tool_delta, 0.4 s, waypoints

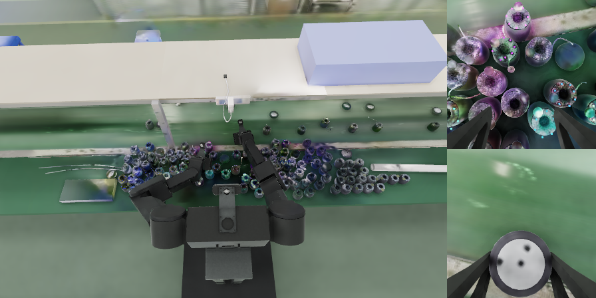R 85 1283 827, -13 80 58, 97 -1 23, 59. L -131 1228 626, 10 87 49, 98 -1 -19, 67. Camera 1341, -1 87 50, 100 2 0

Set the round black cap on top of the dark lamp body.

R499500504501500500488 L500500500500500500501
